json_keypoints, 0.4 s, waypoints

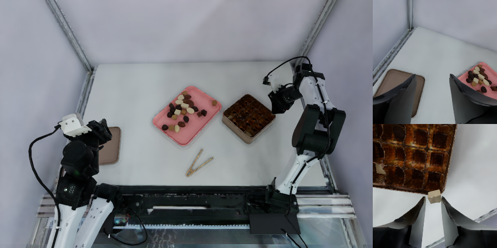R 386 -366 117, 28 38 -88, 75 -66 -4, 21. L 214 328 303, 97 23 -6, 23 -95 21, 53. Camera -171 -3 957, 50 3 -87, 0 -100 -3
{"right": {"points": [351.6, -411.1, 222.3, 370.2, -352.1, 117.5, 401.1, -379.6, 115.7]}, "left": {"points": [97.1, 300.2, 309.7, 222.3, 292.8, 310.7, 205.1, 362.3, 295.4]}}

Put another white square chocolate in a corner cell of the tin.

{"right": {"points": [353.3, -400.1, 190.2, 383.2, -350.0, 84.9, 398.0, -363.4, 84.6]}, "left": {"points": [97.1, 300.2, 309.5, 222.4, 292.6, 310.4, 205.1, 362.5, 295.1]}}
